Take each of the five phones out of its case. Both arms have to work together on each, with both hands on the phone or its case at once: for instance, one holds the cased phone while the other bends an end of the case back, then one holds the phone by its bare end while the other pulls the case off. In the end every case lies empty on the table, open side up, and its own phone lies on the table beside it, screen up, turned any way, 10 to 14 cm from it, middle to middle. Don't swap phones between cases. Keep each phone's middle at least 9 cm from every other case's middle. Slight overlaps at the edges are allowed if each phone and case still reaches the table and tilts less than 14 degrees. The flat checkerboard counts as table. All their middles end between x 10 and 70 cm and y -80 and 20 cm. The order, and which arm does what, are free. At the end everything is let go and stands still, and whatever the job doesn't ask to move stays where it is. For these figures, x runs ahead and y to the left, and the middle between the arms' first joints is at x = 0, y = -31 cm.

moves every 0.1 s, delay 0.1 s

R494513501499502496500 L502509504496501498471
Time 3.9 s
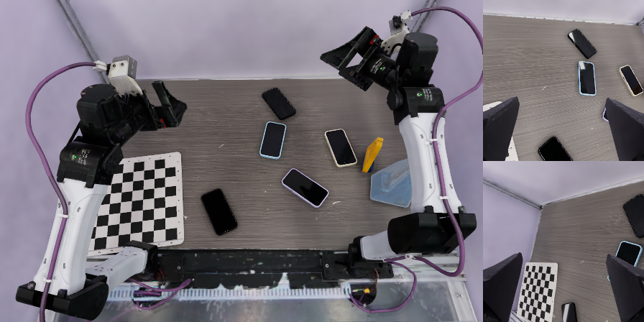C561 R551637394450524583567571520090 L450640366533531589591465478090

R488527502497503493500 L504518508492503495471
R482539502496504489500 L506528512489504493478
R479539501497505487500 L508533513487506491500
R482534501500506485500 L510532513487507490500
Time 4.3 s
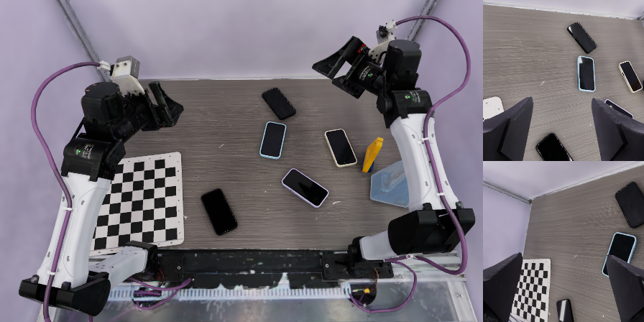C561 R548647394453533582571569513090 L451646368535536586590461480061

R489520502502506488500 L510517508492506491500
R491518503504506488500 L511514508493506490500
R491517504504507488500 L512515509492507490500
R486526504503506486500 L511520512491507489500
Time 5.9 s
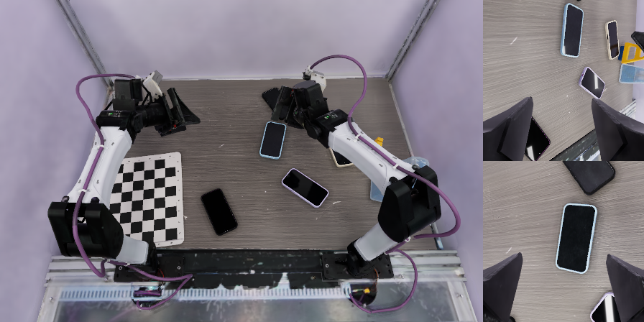C561 R529691395488560579595529492090 L457679381560557556572430494061

R487528506500506490500 L509516509492506490500
R488529506500507490500 L509517509492506490500
R489526507501508491500 L509514509492506489500
R486529508501509490500 L510515511492506488500
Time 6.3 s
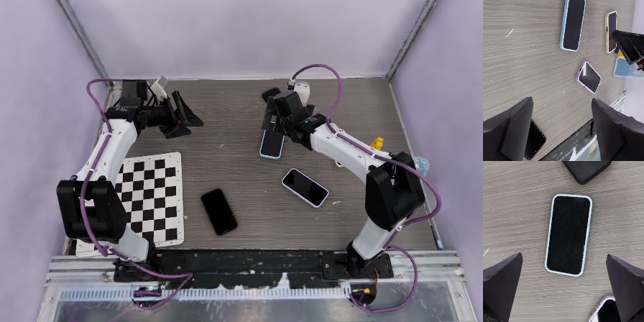C561 R525704395498565576598516488090 L459688383566559547566425500061

R486522507501507492500 L508511511493505490500
R486521509502508492500 L508509512494505489500
R488516510503508492500 L508504513495506489500
R488517511503509492500 L508504514495506488500
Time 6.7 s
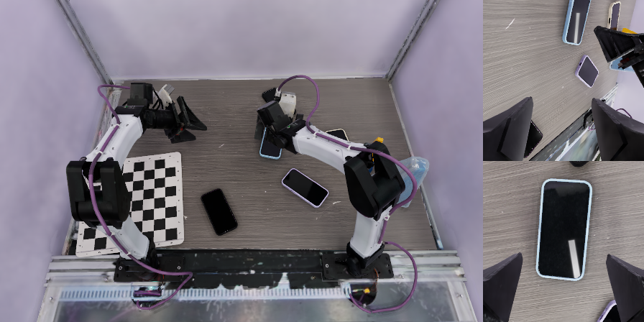C561 R522715394507568573599506485090 L461697385571560538562422507061

R489520507502508492500 L507505513495506489500
R494511504502506494500 L506499508497504491500
R498499504503505497500 L505496507498504491500
R499489505504504499500 L505494507498504491500
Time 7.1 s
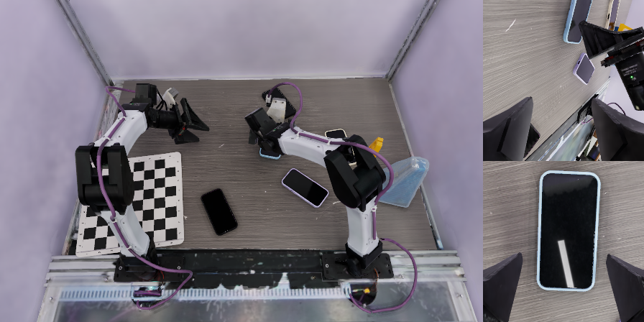C561 R519724395516568571598498481090 L462703388575558531557419512061

R498486506504504500500 L505497509497504491500
R497487505504503500500 L504500507496504492500
R497488505504503500500 L504499505497504492500
R497491503503502500500 L504496503497504492500
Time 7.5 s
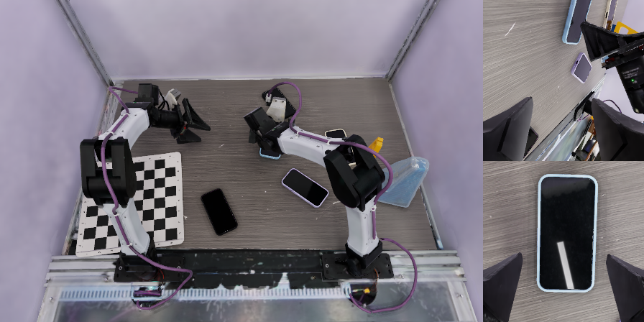C561 R519722396517566573598498479090 L463707390578556527554417515061

R498495501 L503494503498504492500
L503495504498503493500
L503495503498503493500
L502492502499503494500
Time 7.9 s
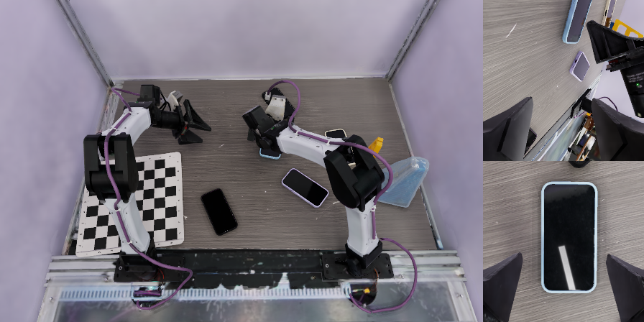C561 R519721397518565574597498477090 L464709391580555524552416517061

L502489501500503495500
L502487501501502495500
L501487501501502495500
L501488501501502495500
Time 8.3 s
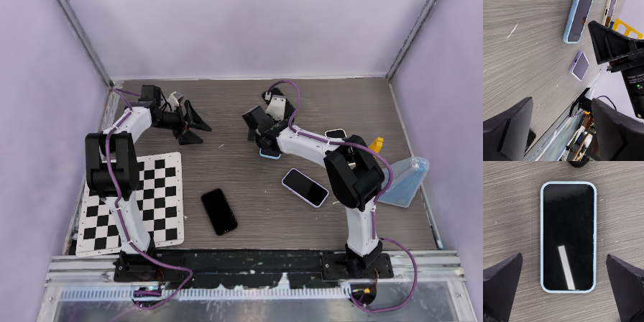C561 R519721397518565573597498477090 L464709391581554523551416518061

L501489501501502496500
L501493500501502497500
L501498499
L501501498
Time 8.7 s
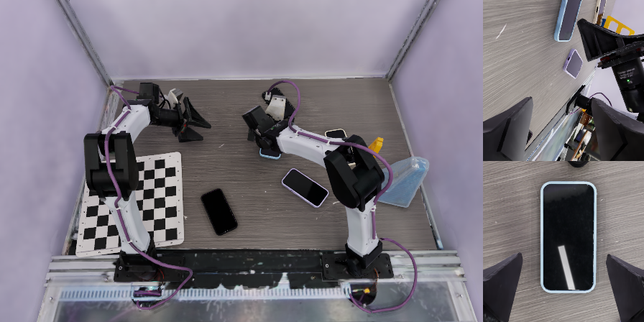C561 R519721397518565573597498477090 L464706391583550523548414515061

L500502499
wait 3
R501507497
R502514494
R502520491
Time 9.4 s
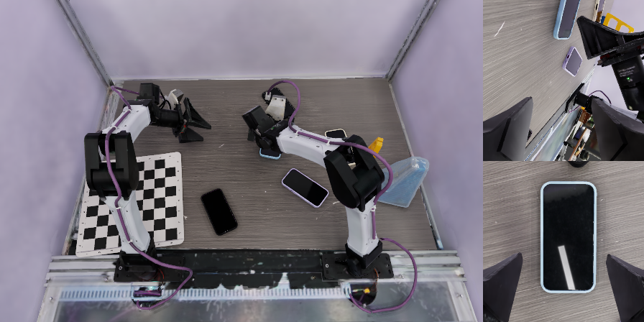C561 R519721397518565574597499477090 L464706391584550522548414516061

R504526488
R503522489
R502519493
R501517497
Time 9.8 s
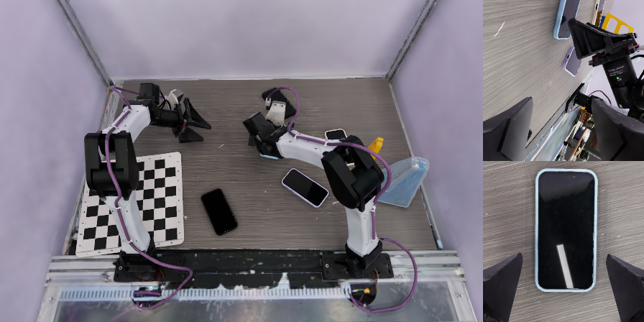C561 R519726394518566573598498478090 L464706391584550522548414516061

R502516497
R503518496
R504518495
R504518495
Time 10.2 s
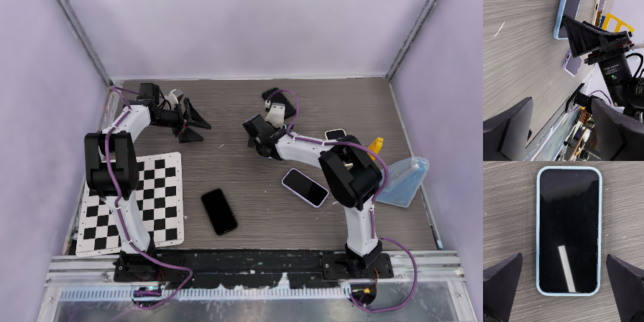C561 R519728395517565574598499478090 L464706391584550522548414516061

R504517495
R504517495
R503517495
R504514495
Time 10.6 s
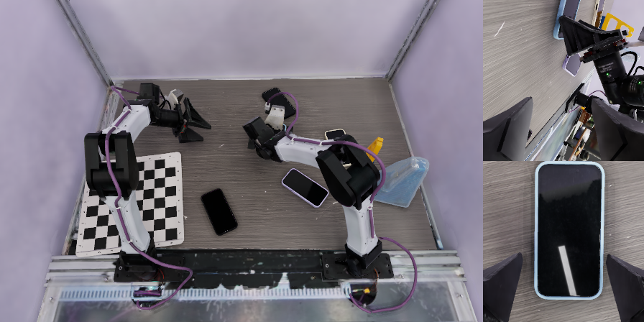C561 R519730395517565574598499478090 L464706391584550522548414516061

R504512495
R504510495
R504508495
R504509495
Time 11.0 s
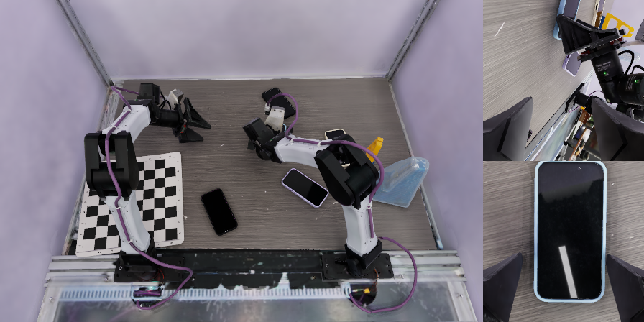C561 R519732395517565574598499478090 L464706391584550522548414516061

R504509494
R504508495
R502505497
hold
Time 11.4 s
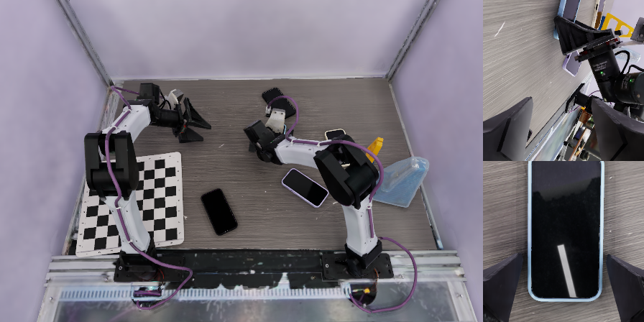C561 R520734394518566573598498478090 L464706391584550522548414516061

hold
hold
hold
hold
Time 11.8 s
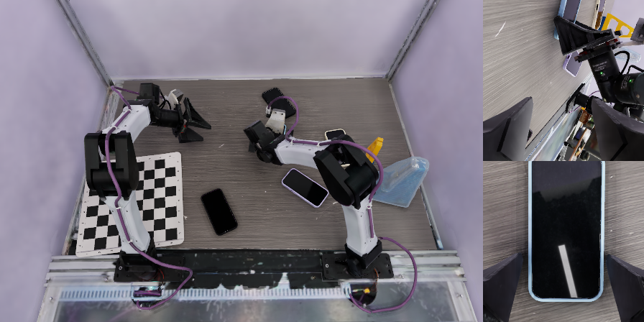C561 R519734394518565574597499478090 L464706391583551522548414516061

hold
R501500500500500500468
R501500499500500500468
R501500500500500500475
R500500500500500500484
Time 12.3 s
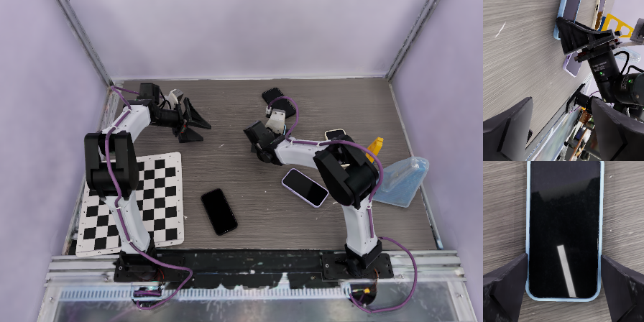C561 R520734394518565574597499477075 L464706391583551522548414515061

R500500500500500500484
R500499500500500500484
R500498500
R500498500 L499499500
R500490500 L499500500
R500483500 L500500500
R492471496500497503490
R484459492499494506490
R483457492500493507490
R470451491501489513490
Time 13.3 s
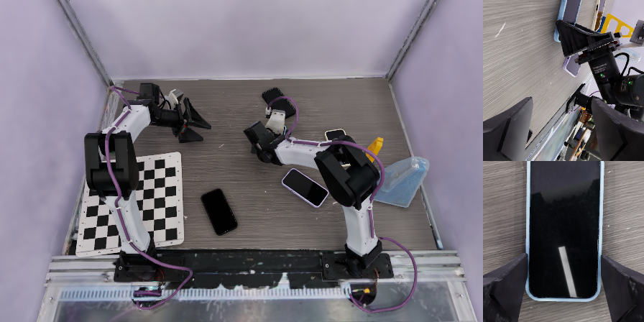C561 R519733391517567572598497479075 L464706391583551522548414515061

R460447493504487519490
R453447491504484522490
R449447489505482524490
R447451487505481525490
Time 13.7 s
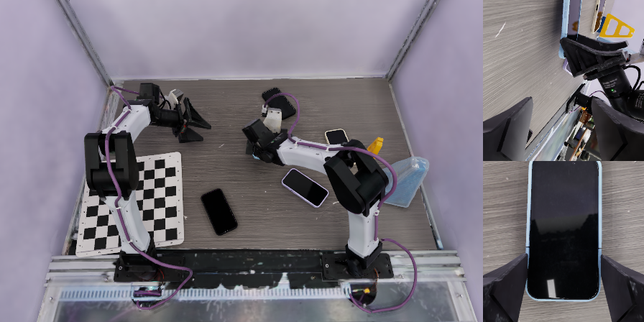C561 R512726387502570571599508489075 L464706391583551522548414515061

R446455486505481525490
R457461492505485521490
R458461494506486521490
R460459496506487520490
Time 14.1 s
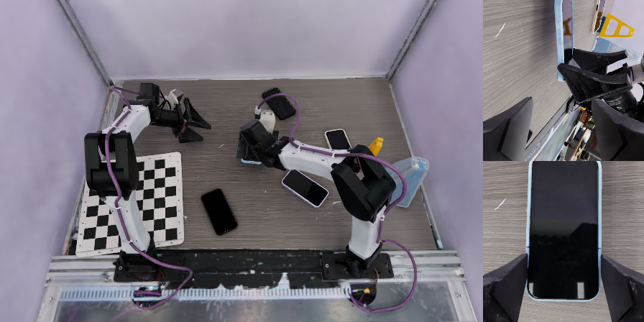C561 R501723381482571568597523503075 L464706391583551522548414515061

R461458496507488520490
R465456498508490519490
R467457499508491518490
R470459501508492518490
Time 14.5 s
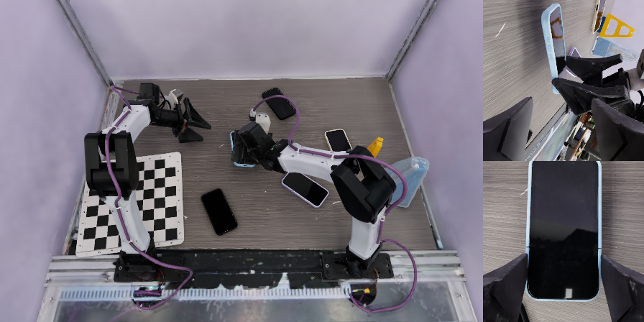C561 R494722378469570564594532511075 L464706391583551522548414515061

R471460502508492517490
R472461501508493517490
R473461501507493516490
R473461502507494516490
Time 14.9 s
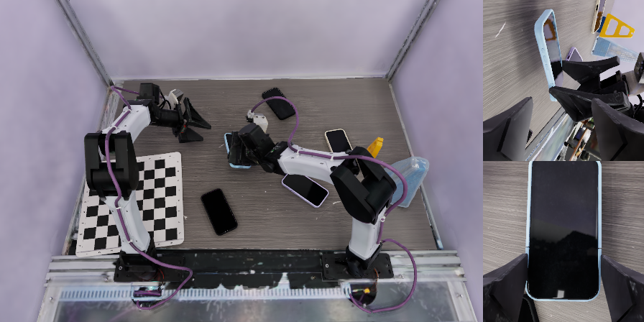C561 R491722377463568563592536515075 L464706391583551522548414515061

R474461502507494516490
R475462503508494516490
R478463503508495514490
R481463504507496513490
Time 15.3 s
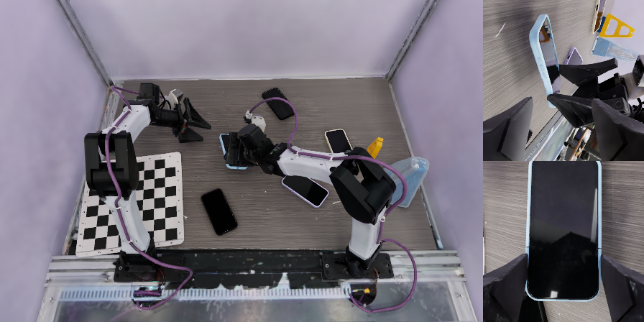C561 R488721375457566561589541518075 L464706391583551522548414515061

R482463506507497512490
R484463506507497512490
R484463507508497511490
R484463507508497511490
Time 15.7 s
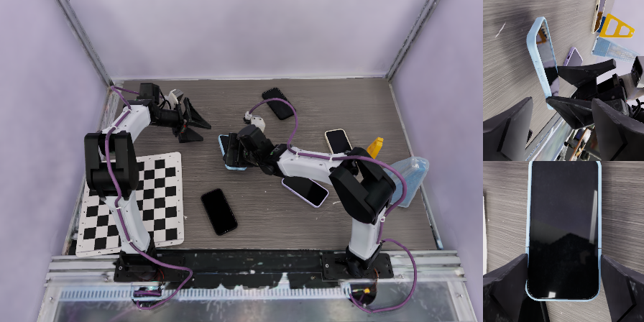C561 R487721375456566561589542518075 L464706391583551522548414515061

R486464507508498510490
R488468506507498509490
R492477505505499506490
R495489503502499503490
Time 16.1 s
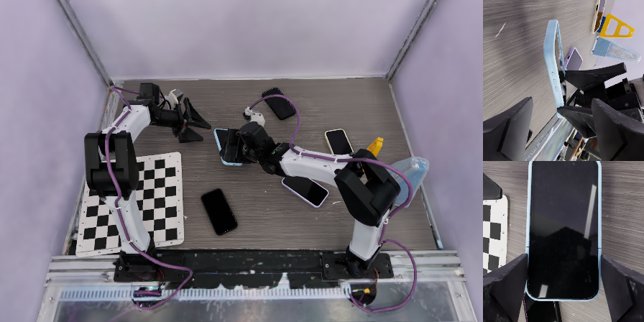C561 R484714376450559564585548522075 L464706391583551522548414515061

R498499502
R499503501
R500503501
R500503501
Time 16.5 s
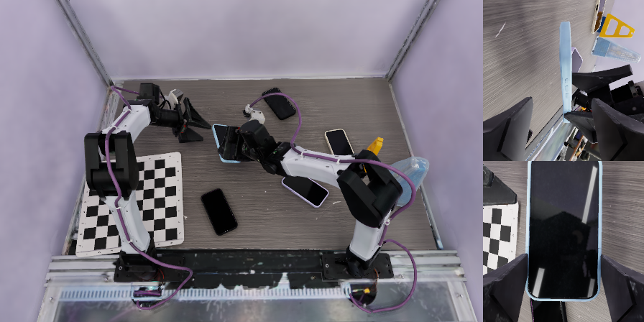C561 R483711377448556564584550524075 L464706391583551522548414515061

R501504501
R501505500
R502507500
R502507500
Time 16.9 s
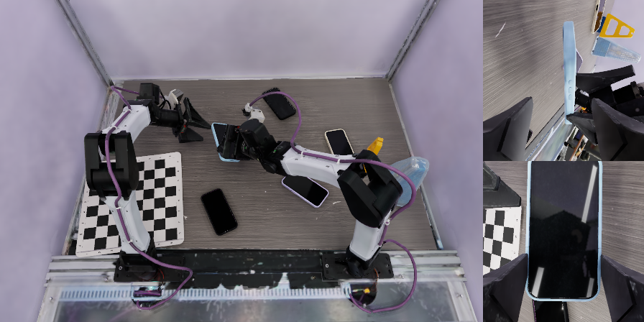C561 R483710377448556565583550524075 L464706391583551522548414515061

R502507500
R502507500
R501506500
R501504500
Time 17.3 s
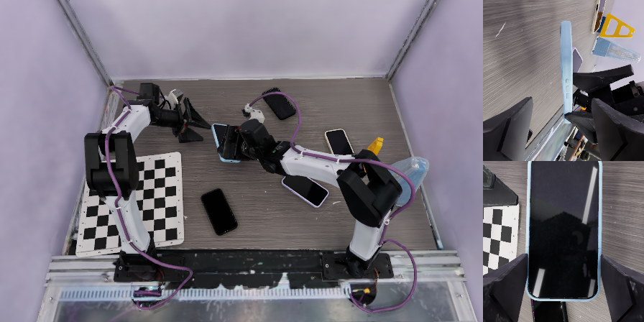C561 R483711377449557564584549523075 L464706391583551522548414516061

hold
hold
hold
hold
L510506503498500500489
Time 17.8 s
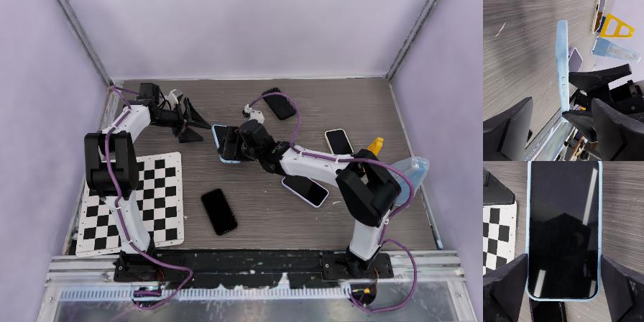C561 R483712377449558564584549523075 L464706391583551522548414516061

L519512506496499500489
L530518509496499500492
L537521512
L536518511
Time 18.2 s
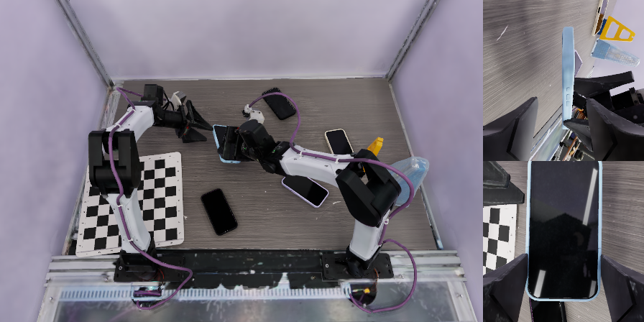C561 R483712377449558564584549523075 L467710392583551521548414520051

L529515510
L517509508502499500460
L508506506502498500460
L505505503502499500460
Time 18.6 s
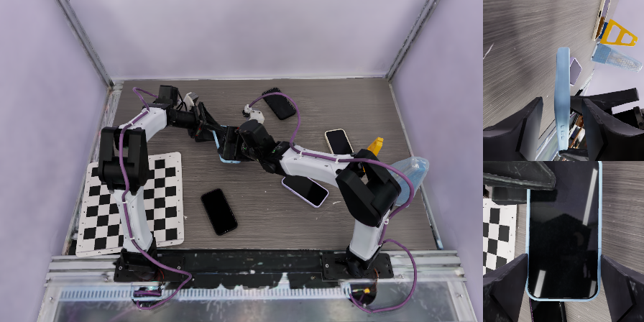C561 R483712377449558564584549523075 L475713395583551520548414520013

L504504501501499501487
L505504500501500500491
L505504500501500500491
L504504500501500500491
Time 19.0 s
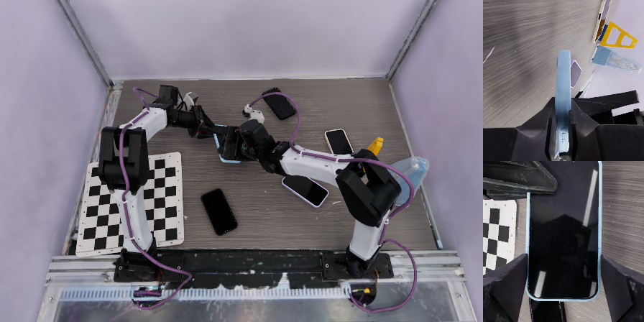C561 R483712377449558564584549523075 L475714395583551521548414520010

R497505498506504502490 L503505499496497499491
R493511496511507503490 L502505499491494498491
R490514495517510505490 L501505499486492497491
R488515495519512506490 L500503499482490495491
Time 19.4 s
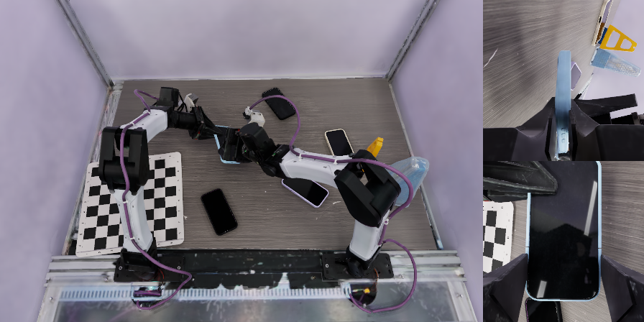C561 R484714377451553570585548523075 L475716395583552522547415524010

R486515495520512507490 L500500498479489494491
R485517495520512507490 L501498496478488493491
R486519494520511506490 L504495494476488492491
R486520492520511505490 L508492492475489491491
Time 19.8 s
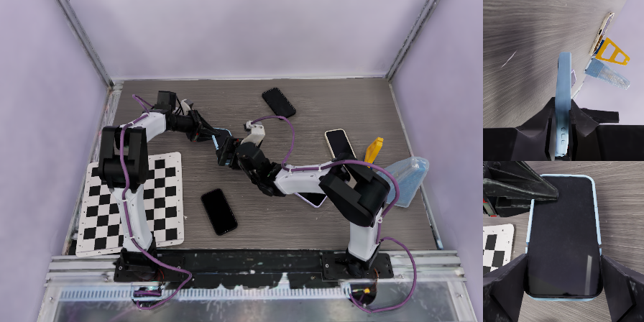C561 R482716378459536584585548521075 L472720397580554525543418537010

R489517491514507503490 L511487491479492490491
R492514490508502500490 L514484489483496489491
R499502491498496499490 L514484488492502492491
R501496492490491496490 L514482489497506493491
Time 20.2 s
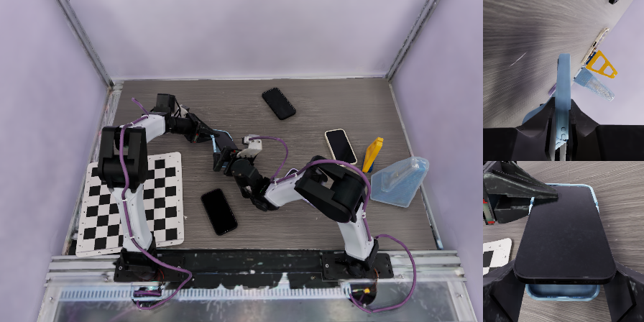C561 R480720378466522591585549520075 L472721398578556527537423552010

R500498491489490496490 L513482488499507494491
R501496491486488495490 L513481489502508494491
R499495492486488496490 L511481490504509495491
R498494493485487496490 L509481491505509496491
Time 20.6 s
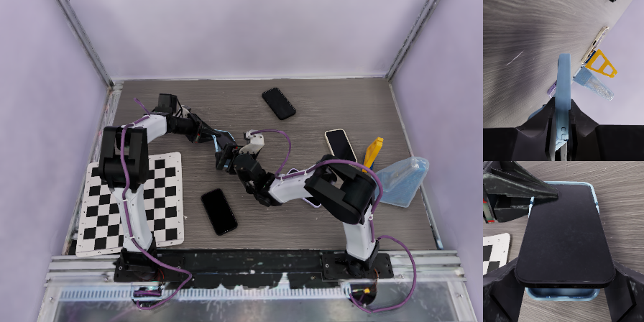C561 R481719377463530588585548520075 L473721397579556526538423551010

R498492493485487496490 L508480491506510496491
R499491493485487496490 L509479491507511496491
R499490493485487496490 L509479491508511497491
R499490492489489497490 L508479491506510496491
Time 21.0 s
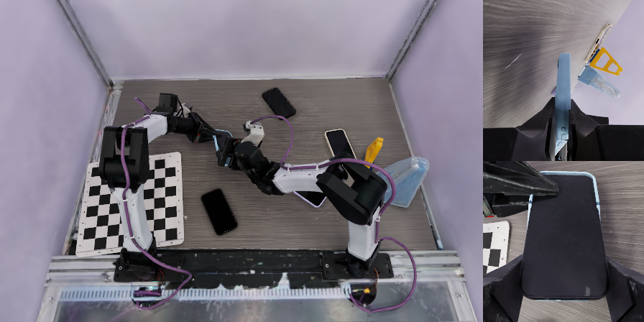C561 R482718378457543579585549519075 L474721397579555526541420545010

R498490492493491498490 L507480491504509496491
R498490492497494499490 L506480491502507496491
R497489493499494499490 L505480492501506495491
R497489493500495499490 L504480492501506495491
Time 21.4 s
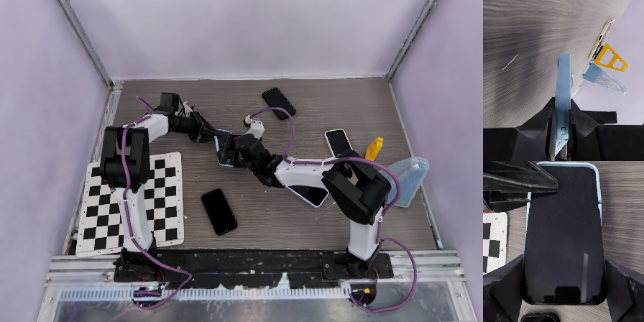C561 R482719377455551573585549519075 L475721397579555525543419541010

R497489494501495499490 L504480493501506495491
R497489494501495500490 L504481493501505495491
R496492496501496500490 L503483495501504496491
R495495497501496500490 L502487496501502497491
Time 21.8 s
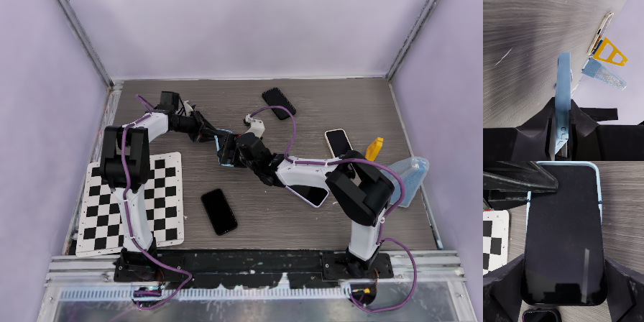C561 R483717376454552573585548519075 L475719395582553522543418539010

R495497498501497501490 L501490498
R495497499501497501490 L501492499
R495498499 L501494499
R495500499 L501496499
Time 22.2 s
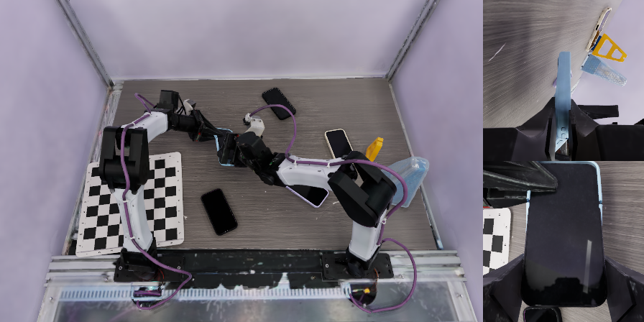C561 R483716376454551572585548521075 L475717395582553523543417537010

R495501499 L501497499
R496501498 L502498498
R496502498 L502498498
R496501498 L502498498
R496502498 L502499498
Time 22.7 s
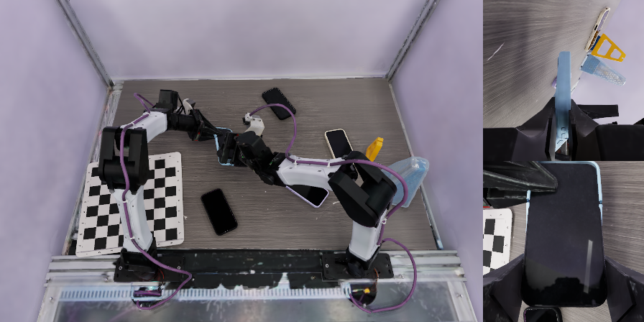C561 R483715377453551572585548522075 L475716396582552523542417537010

R497502498 L502499498
R497502498 L503499498
R497503498 L503500498
R497503498 L502500498
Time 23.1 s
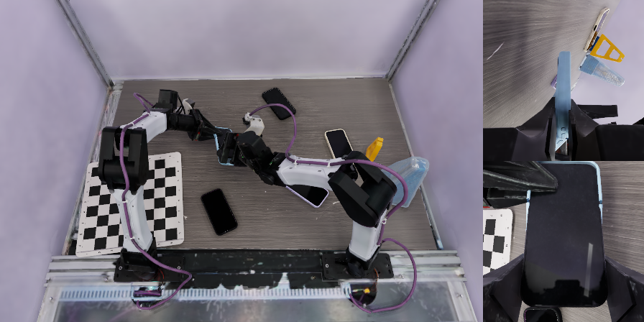C561 R483715377453550573585548522075 L475716396582552523542417538010

R497503498 L502500498
R497503498499499501515 L502500498
R497502498499499501515 L502500498
R497502498499499501514 L502500498
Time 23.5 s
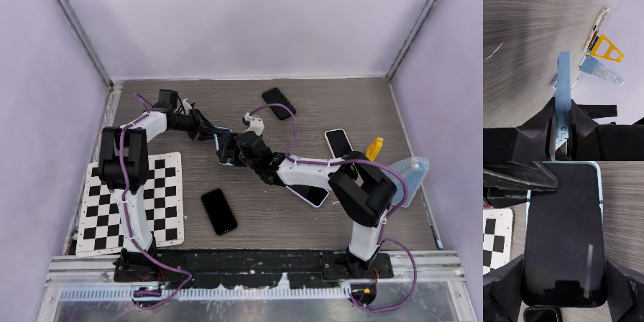C561 R481715375449550570583549526088 L475715395583551522541417538010

R504504503500504499500 L500503500
R505503504500506499500 L500504501
R505503505500506499500 L500504501
R505503504500505499500 L500504501
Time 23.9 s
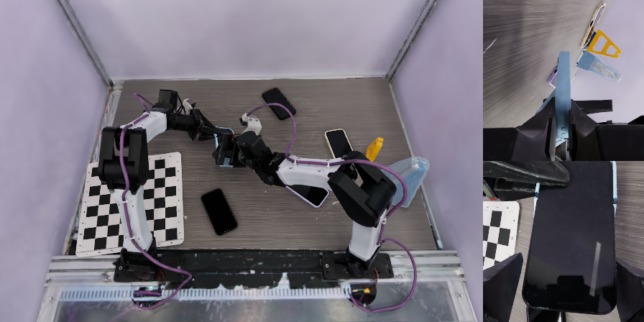C561 R480715375448550569583549527090 L476715395584550522540417538010

R505502504500505500500 L499504501
R505501504500505500500 L499504502
R508496504500504500500 L498504502
R511493504 L498503502
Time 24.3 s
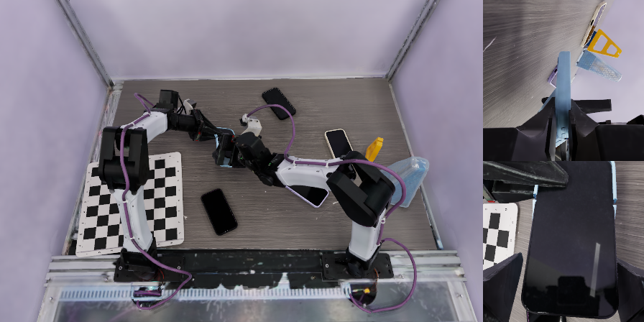C561 R480716375450550571584549524090 L476715395584550521540417538010

R513489503 L498503502
R516486503 L498503502
R519483503 L498503502
R521479503 L498502503
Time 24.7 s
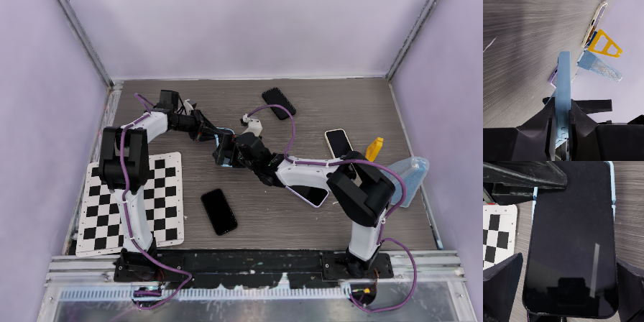C561 R481715375451550571584549524090 L476715394584550521541417538010

R519481503 L497502503
R517485503 L497503503
R516487504 L495505503
R515488504 L495506503
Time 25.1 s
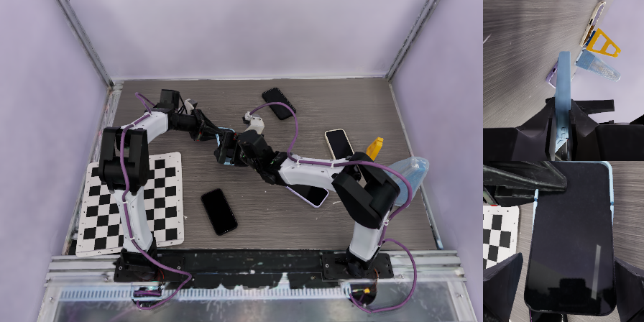C561 R482713375450551570584550523090 L477714394584550521540417538010

R515488504 L495506503
R514490503 L496506503
R510496501 L496505503
R507504499500500497500 L496505502
